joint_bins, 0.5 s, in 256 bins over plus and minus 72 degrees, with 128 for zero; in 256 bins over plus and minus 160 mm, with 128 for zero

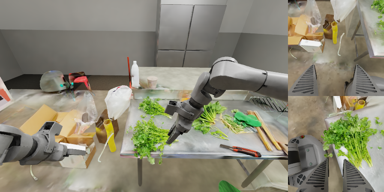R joints 29 -60 -77 -126 59 -77 30, 447 -109 145, 9 29 -95, 95 -31 0, 45. L joints 90 57 -44 -137 -124 67 62, 377 371 116, 50 1 -87, 1 -100 -1, 119. Base. Camera 42 26 636, 86 0 -51, 0 -100 1

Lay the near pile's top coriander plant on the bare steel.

128 128 128 128 128 128 128 94 128 128 128 128 128 128 128 253 148 128 128
